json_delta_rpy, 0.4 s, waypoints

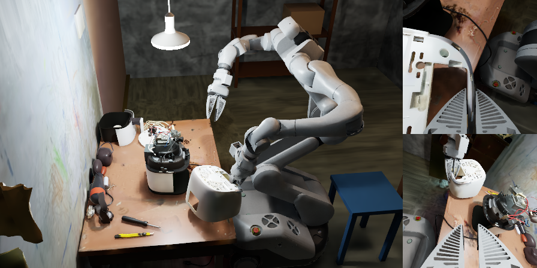R 350 6 250, 31 67 -67, 91 0 42, 30. L 297 346 105, 15 -30 -94, -92 -39 -2, 16. Camera 583 1626 1269, -9 -82 -56, -99 11 0

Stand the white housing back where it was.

{"right": {"rotation": {"roll": 0.0, "pitch": 0.1, "yaw": 0.0}, "grip": 0.27}, "left": {"position": {"x": 72.1, "y": 3.1, "z": 4.5}, "rotation": {"roll": -0.5, "pitch": 0.8, "yaw": -0.3}, "grip": 0.00}}
